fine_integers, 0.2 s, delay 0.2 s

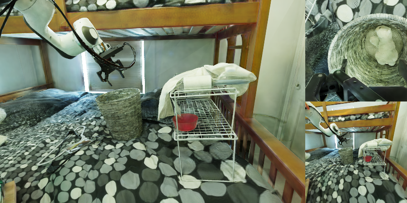R 634 389 347, 44 -11 -89, -89 8 -45, 82. Camera 219 -483 514, 58 76 -29, 79 -61 -2
63388,38850,34717,-18877,20965,-5622,8197

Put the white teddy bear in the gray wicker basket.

63753,39143,34767,-18892,20950,-5707,8174
